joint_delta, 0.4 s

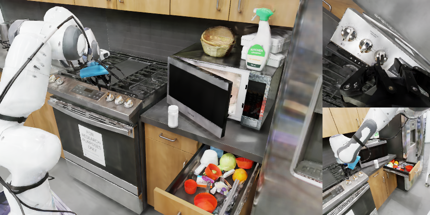R joints 25 34 14 -90 -20 136 6, 619 432 154, 26 4 -96, -65 74 -15, 41. Camera -156 -636 736, 67 56 -48, 64 -77 0

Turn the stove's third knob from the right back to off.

R518566479561476514513501
